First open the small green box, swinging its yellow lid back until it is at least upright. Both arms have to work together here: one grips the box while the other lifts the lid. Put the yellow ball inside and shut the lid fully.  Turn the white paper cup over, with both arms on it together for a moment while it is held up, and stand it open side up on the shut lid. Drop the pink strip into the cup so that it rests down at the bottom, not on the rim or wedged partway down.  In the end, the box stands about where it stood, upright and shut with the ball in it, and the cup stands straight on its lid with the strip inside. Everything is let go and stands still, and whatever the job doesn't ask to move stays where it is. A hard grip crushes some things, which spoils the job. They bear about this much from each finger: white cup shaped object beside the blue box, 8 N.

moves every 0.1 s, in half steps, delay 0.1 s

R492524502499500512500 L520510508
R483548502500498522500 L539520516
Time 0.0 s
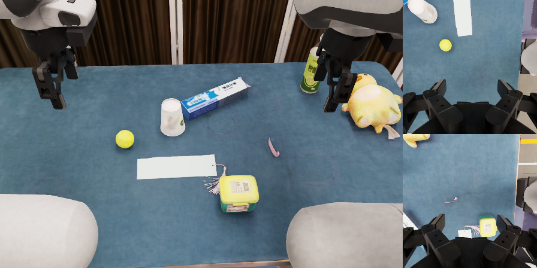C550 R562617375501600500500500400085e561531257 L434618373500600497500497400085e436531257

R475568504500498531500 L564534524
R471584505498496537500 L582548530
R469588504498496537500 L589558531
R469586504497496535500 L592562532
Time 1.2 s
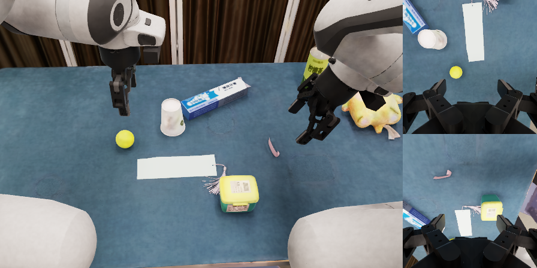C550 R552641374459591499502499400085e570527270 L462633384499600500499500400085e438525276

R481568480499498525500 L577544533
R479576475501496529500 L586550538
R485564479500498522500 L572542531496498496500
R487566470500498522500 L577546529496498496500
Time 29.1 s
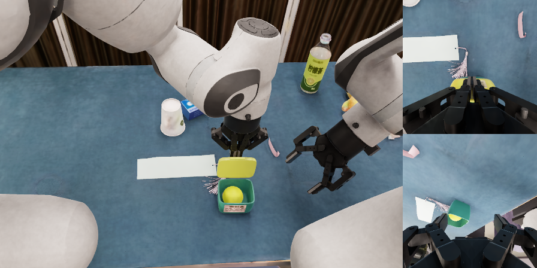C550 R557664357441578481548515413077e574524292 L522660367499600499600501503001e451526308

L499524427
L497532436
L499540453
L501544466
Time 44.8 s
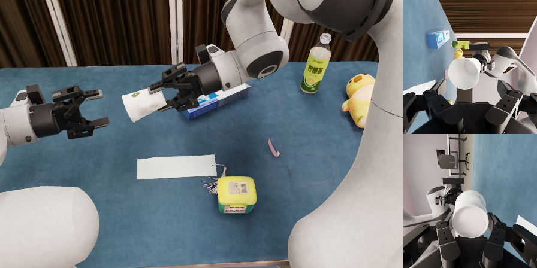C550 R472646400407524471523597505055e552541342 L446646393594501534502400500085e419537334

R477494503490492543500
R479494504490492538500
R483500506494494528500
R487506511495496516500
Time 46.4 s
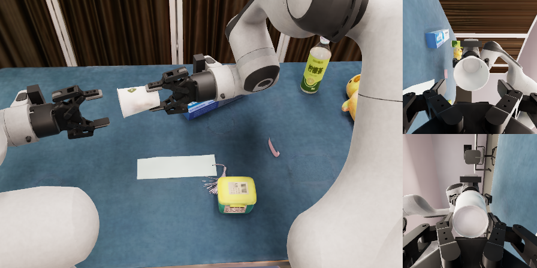C550 R468646401406500466500600500055e554551353 L446645392594501534501400500085e419537334

R501498497
R501498497 L516500510
R501498497 L532500520500496500500
R501498497 L549500527
R501498497 L561502532
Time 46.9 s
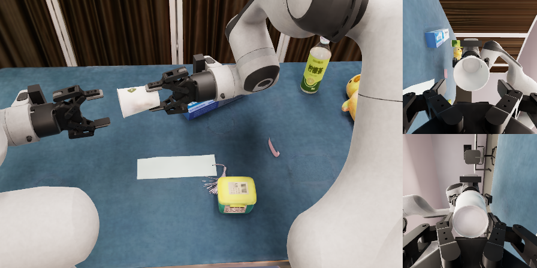C550 R468646401406500466500600499055e554551353 L447645393594500534500400500085e419537334

R501498497 L551504526
R501498497 L547508521499494503500
R501498497 L540508518499492503500
L537508515497492504500
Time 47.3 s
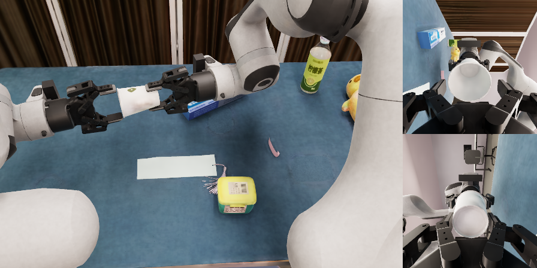C550 R468645401406500466500600500055e554551353 L454644396595499532499400499085e422537335

R503500496 L530510512497492504500
R502502495 L528508511498494505500
R502502495 L526508512498492505500
R503502496 L526508512498492505500
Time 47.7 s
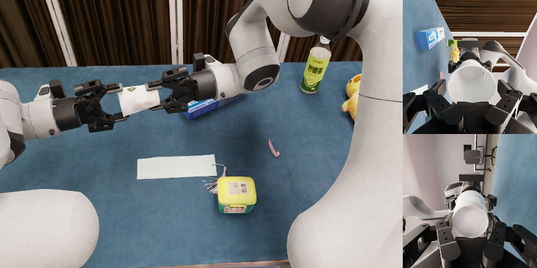C550 R468645401406500466500600500055e554551353 L457645398595498533499400499085e423537336

R501502497 L528506511498492505500
L530506510498494505500
L526504507497494504500
L519504506497492504500
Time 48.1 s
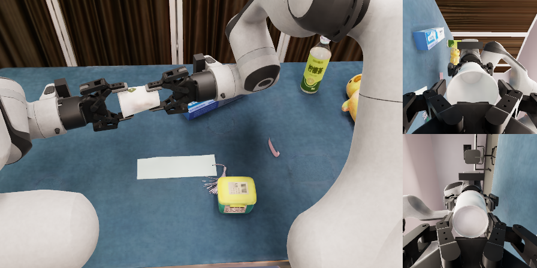C550 R468645400406500466500600499055e554551353 L460645399595498533499400499085e424537336

L513504504498492505500
L509506504498492505500
L508504503498492505500
L508504503498492505500
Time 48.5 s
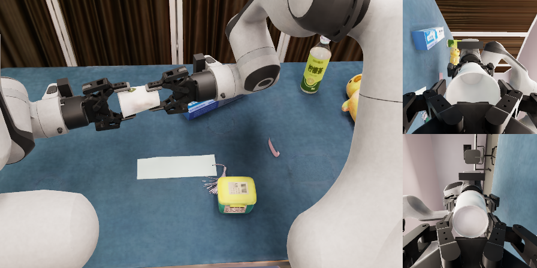C550 R468645400406500466500600499055e554551353 L461645399594499533499400499085e424537336

L509500500499494503500
L508496498
L504496498
hold
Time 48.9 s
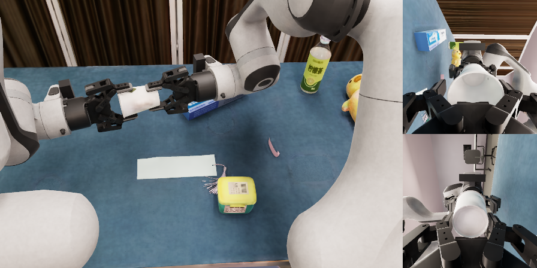C550 R468645400406500466500600499055e554551353 L462646399594500535500400500085e425536335

hold
hold
hold
hold
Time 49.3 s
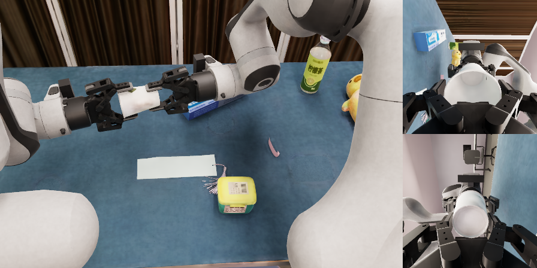C550 R468645400406500466500600499055e554551353 L462645399593500536500400500085e425536334

L498502501500500500482
L498502501500500500482
L498502501500500500486
hold
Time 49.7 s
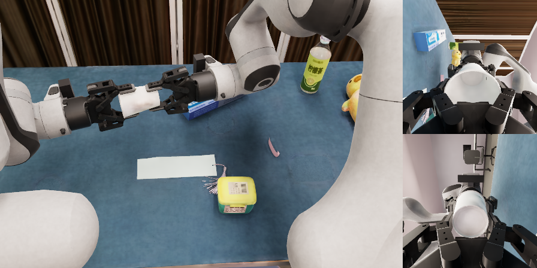C550 R468645400406500466500600500055e554551353 L462645399593500536500400500069e425536334

hold
hold
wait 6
R500500500500500500523
R500500500500500500523
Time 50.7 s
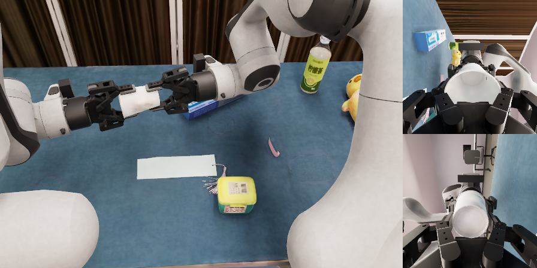C550 R468645400406500466500600500056e554551353 L462645399593500536500400500067e425536334

R500500500500500500521
R500500500500500500512
R527500509 L478502491501502502500
R553500521 L459502480500502504500
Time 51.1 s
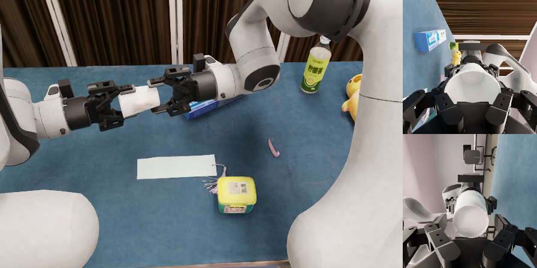C550 R469645400406500466500600500079e554551353 L462645399593500536500400500067e425535334

R581502527501500497468 L475502468498504514500
R597498532501500497468 L501502457497508526500
R591492530500498500471 L525496456497510530500
R591494521502498490480 L553486449497512535500
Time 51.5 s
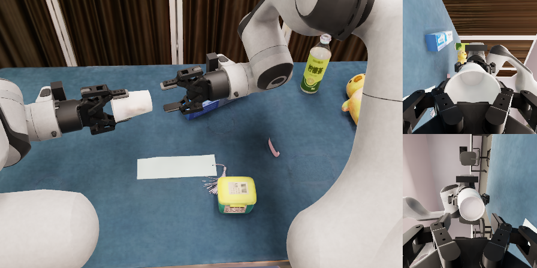C550 R479647404405504468504600501062e557550353 L458648397593508536508400502067e425534332

R589498512503498479489 L570478443495514538500
R572498504504498478500 L567476446495512534500
R572500500504502469500 L573476441495512538500
R573506495506504459500 L576480437493512544500
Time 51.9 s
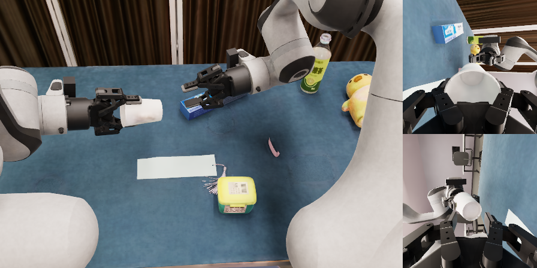C550 R492649407406514468513599505047e560548350 L465649393592525531525403503067e429528320

R582512490505506453500 L582484432493512548500
R589512487505506448500 L586482430492512551500
R591512486507506447500 L585480428492512551500
R590514484507508447500 L581482430495510552500
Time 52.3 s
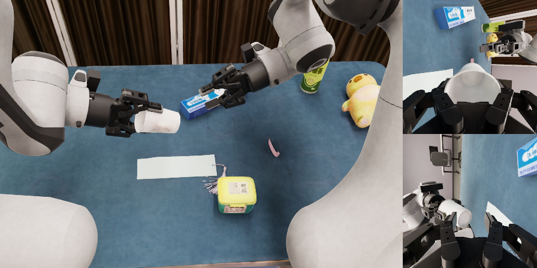C550 R505652407411536471534593511047e561541343 L476650386585547523548412504067e434524303

R589516485507508447500 L578484432495508552500
R588516483507508447500 L573488432495508552500
R588518483507508447500 L570492434495510552500
R589518485507508447500 L566494436496510554500
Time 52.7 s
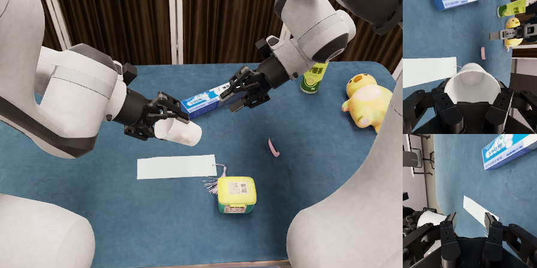C550 R520655406423560476558580515047e561535334 L490649378571568516569427504067e437523287

R589518485508510449500 L564496439496510554500
R589518485508510449500 L563496442496510555500
R589518485508510449500 L563496446498508555500
R590518484508510449500 L566494453497508553500
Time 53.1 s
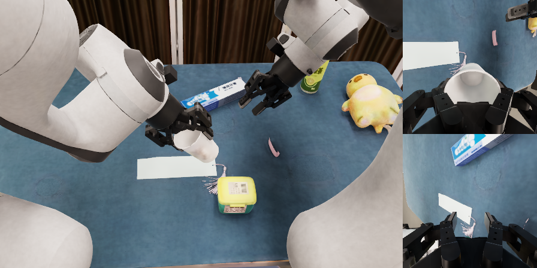C550 R534658406441579483577561518047e561531326 L501649368551585507586448501067e439524279

R589518485510510448500 L568494457499508552500
R589518485510512448500 L568494462499508552500
R589520485511512450500 L565496465497508553500
R586520484510512453500 L564498466494506550500
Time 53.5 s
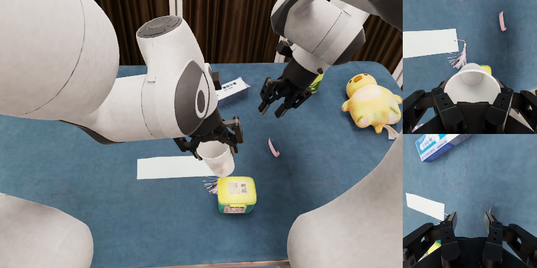C550 R548661405464593490591537520047e561528320 L512649360527596504596473496067e444525275

R562514485507510465500 L546500479494502537500
R555512486505510470500 L536512487495502530500
R550512488506510472500 L527522491495502525500
R549512491506510472500 L521528492494500523500
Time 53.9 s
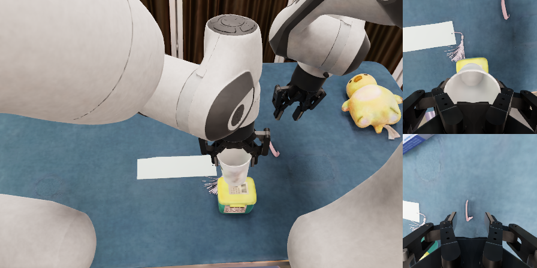C550 R559663404482598495596518519047e561527316 L520649355509600503599491492067e449526276

R540512491504510478500 L519526493494500519500
R531510491502508481500 L513526496493500513500
R526508494502508486500 L505524502496498509500
R522506496503508487500 L499524503496498506500
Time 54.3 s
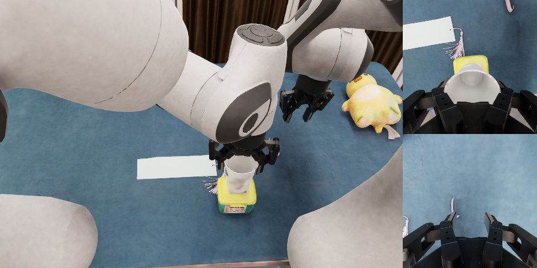C550 R565665404494600498598506519047e562527315 L523653353502600501600498491067e452525282

R518506496503508487500 L498524505
R515506495502508490500 L501522506
R510506493501508493500 L501520506
R506504495500508496500 L502522508
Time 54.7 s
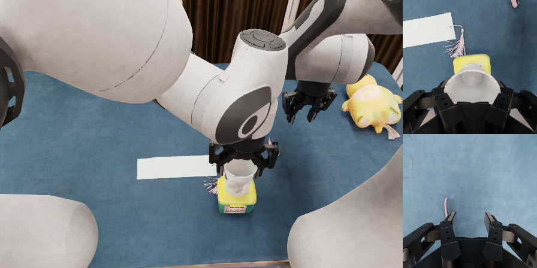C550 R568665404499600500598501518047e562526315 L522656353500600499600500492067e453525287

R504504496499508498500 L501518506
R503502496499508498500 L499514507
R503502496499506498500 L499510507
R502502495499506498500 L499506507
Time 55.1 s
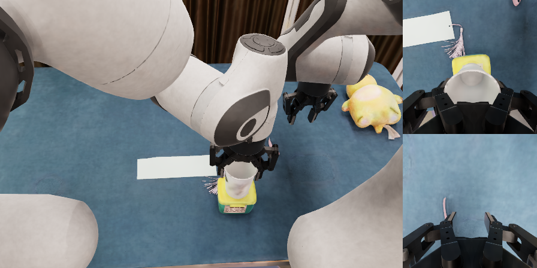C550 R568665404500600500598500517047e562526315 L523658353500600498600500492067e453525290

R502502495 L499504507
R500502496 L498504505
hold
hold
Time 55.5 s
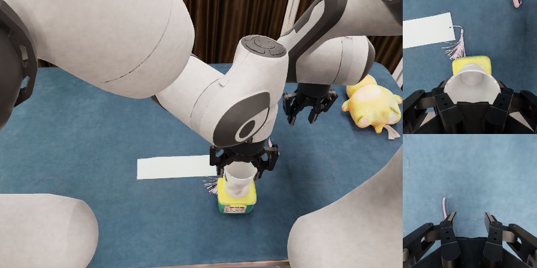C550 R569665403500600500599500515047e562526315 L523658354499600499600500492067e454525290

hold
hold
hold
hold
L500500500500500500518
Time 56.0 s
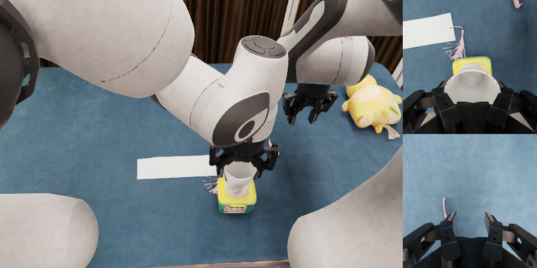C550 R568665403501600500599500515047e562526315 L523658354499600500600501492067e454525291

L500500500500500500518
L500500500500500500514
L500500500500500500505
hold
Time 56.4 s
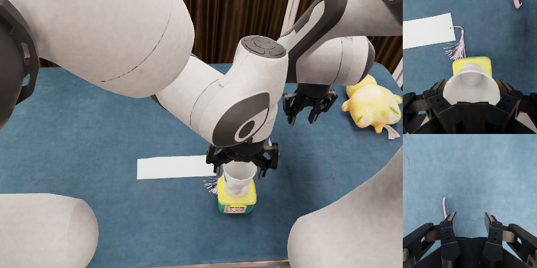C550 R568665403501600500599500515047e562526315 L523658354499600500600501492085e454525291

hold
L500484500
L500468500
L500452500
L496440497
L495430494
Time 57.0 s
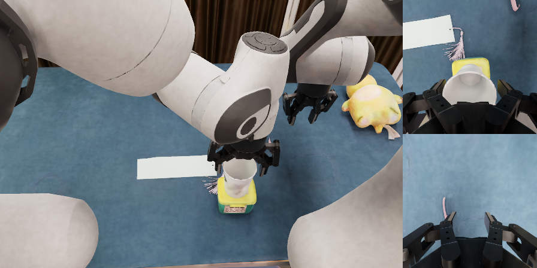C550 R568665403501600500599500515047e562526315 L523656355500600500600500493085e454525289

L493426490
L486412489
L478400491
L479416490
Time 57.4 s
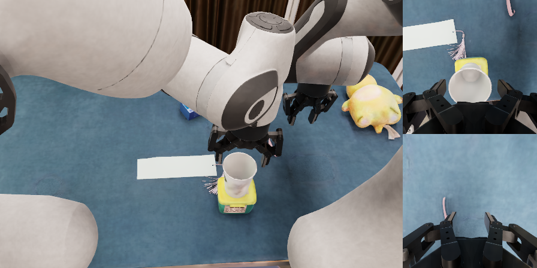C550 R568665403501600500599500515047e562526315 L523648356499600500600501494085e452526282

L456430493
L434448493
L412458495
L428470491
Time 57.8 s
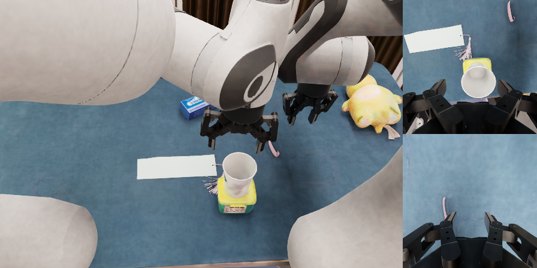C550 R568665403501600500599500515047e562526315 L517639358498600500600502494085e450527273

L423474489
L420474487
L409474487
L428476485498504496500
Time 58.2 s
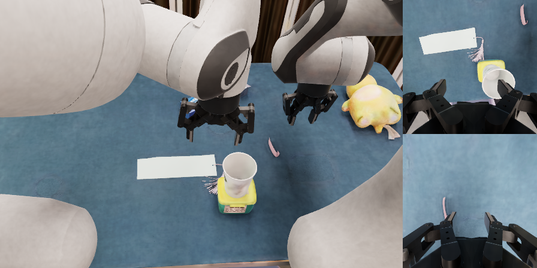C550 R568665403501600500599500515047e562526315 L506637360497600500600503494085e448528267

R490508503493500499500 L426474486500504496500
R478514504486500498500 L422474487499504494500
R468520507479500497500 L412472490499504494500
R470520508479502497500 L427476487499504494500
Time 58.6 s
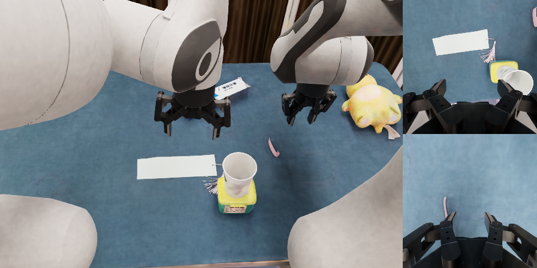C550 R567666402501600498599500516047e562527316 L495635362497600500600503494085e446530262

R468524516473502496500 L423476489500506496500
R466528517470504495500 L418476492499506498500
R462532519465504493500 L406474496
R470528520470504495500 L423478494
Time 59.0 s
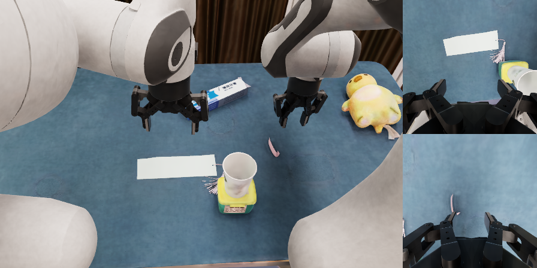C550 R563667402502599488599500517047e560528320 L484633364498600500600502494085e444531258

R466532521470504495500 L421476495
R465532520468504494500 L417476495
R461532520465504493500 L406474496
R465528520472504494500 L427478492500504496500
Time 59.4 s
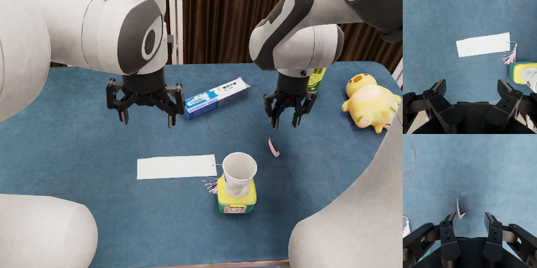C550 R558670403504597476599500517047e558531327 L472631366498600500600502494085e444533255

R465528520473504496500 L425478493500504496500
R466526517473504496500 L422478492500506496500
R463526516470504495500 L412476495499506498500
R469520518476504496500 L430480490498506496500
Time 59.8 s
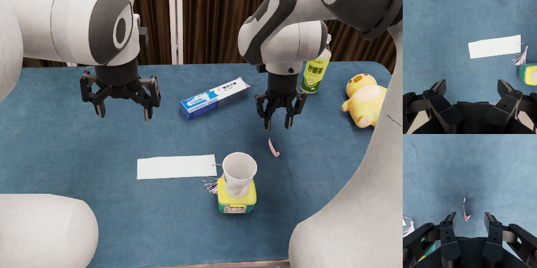C550 R554673404506594466599500517047e555535334 L460629368498600500600502495085e445533253

R475516517483504497500 L428480491498506496500
R484512513488504499500 L427480492500506496500
R488508508491506500500 L417478495500506496500
R489504505491506500500 L436480492500506496500
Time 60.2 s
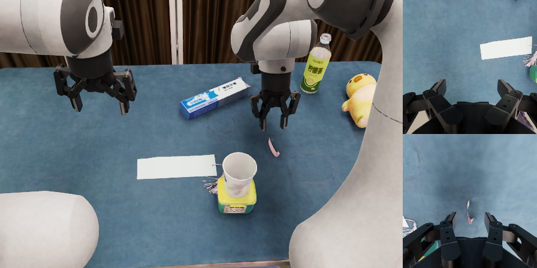C550 R552675405508592462598499517047e554538339 L449627370497600500600503495085e446534254

R489502505491506500500 L434478493497506495500
R489504505494504501500 L430476495497506495500
R489506505495504503500 L428474498497506495500
R492506502 L439474499497506495500
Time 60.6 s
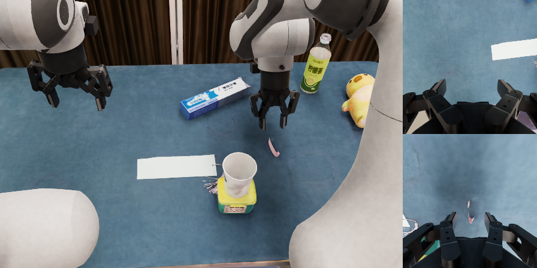C550 R551675406508591459599499516047e553539340 L437625371497600501600503495085e447533254

R496504500 L449476501497506495500
L460480500497506495500
L467482501497508495500
R501496497 L471484501496508493500
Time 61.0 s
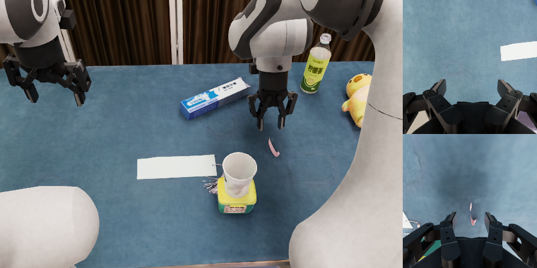C550 R550676406506590457599500515047e553541342 L428623372496600501600504495085e448533255

R501496497 L476484501496506493500
R501496497 L484486499496506493500
R501496497 L488486499496506496500
R501496497 L490486498496506496500
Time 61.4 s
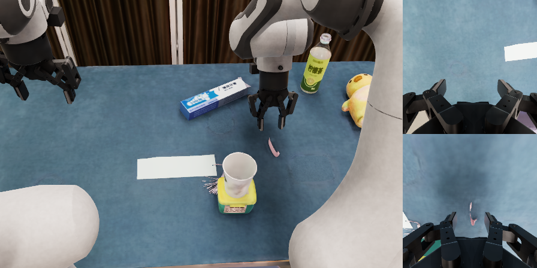C550 R551676406506590457599500514047e553541342 L423623373497600501600503495085e448532257

R501496497 L488486499497506495500
R501496497 L487486497496506493500
R501496497 L487486497496506493500
R501496497 L494488496496506493500
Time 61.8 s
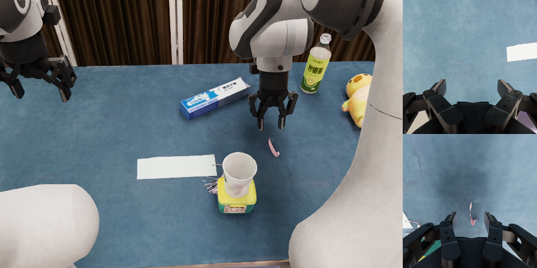C550 R551676406506590457599500514047e553541342 L421622373497600501600503495085e448532258

R501496497 L500488496497506495500
R500496496 L504490496497506495500
R500498496 L506490495497506495500
R500498496 L506490495497506495500
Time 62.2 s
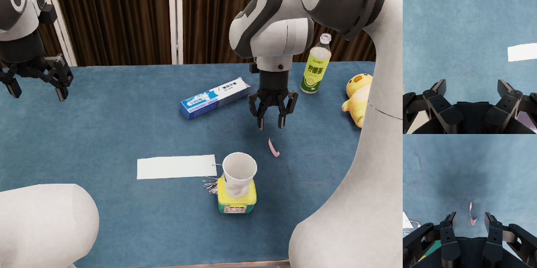C550 R551676407506590458599500514047e554541342 L420622373497600501600503495085e447531259

R500500496 L506490495497506495500
R500500496 L506490495497506495500
L505492497497504495500
L506496499
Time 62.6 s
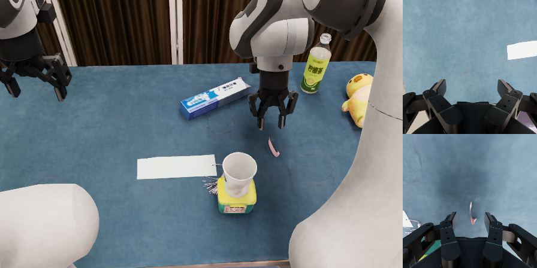C550 R551676406506590458599500515047e554540341 L419621373498600500600502493085e447531259

L509498500
L509502500
L510502502
L507502501
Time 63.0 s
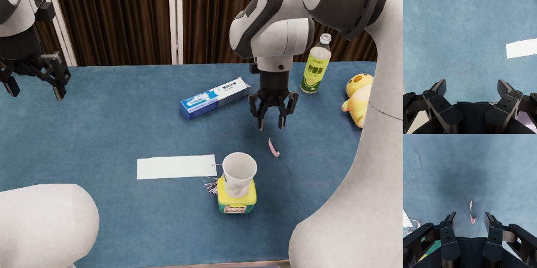C550 R551675406506590458599500515047e554540341 L420621372499600499600501492085e447531259

L505502502
hold
hold
hold
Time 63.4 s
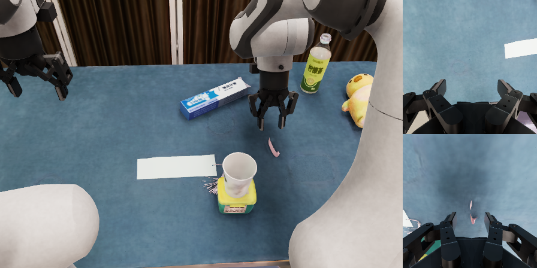C550 R551675406506590458599500515047e554540341 L421621373500600499600500492085e447531259

hold
R502514495502502499482
R501528488502502499482
R503540483502504499485
R503548483502506499494
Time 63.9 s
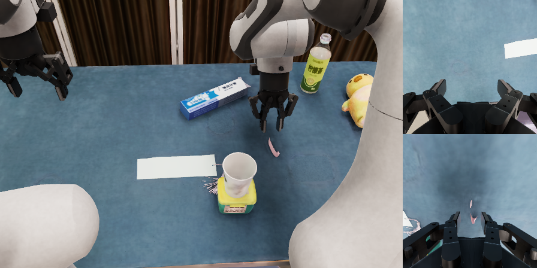C550 R551676404506590457599500515032e554540341 L421621373500600499600500492085e447531259

R504554485502508499500
R503558487504508498500
R503548496504506498500
R501538502504506498500
